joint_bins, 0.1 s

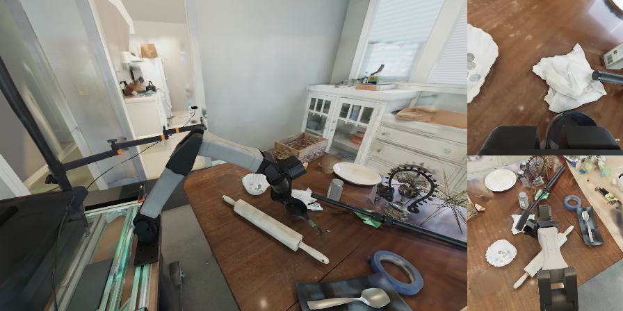R joints -12 127 102 -35 -27 -57, 524 -70 68, 54 34 -77, 72 -66 21, 2. Camera 184 -478 555, 27 84 -47, 95 -32 -3

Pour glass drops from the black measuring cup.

128 131 129 127 129 128 0
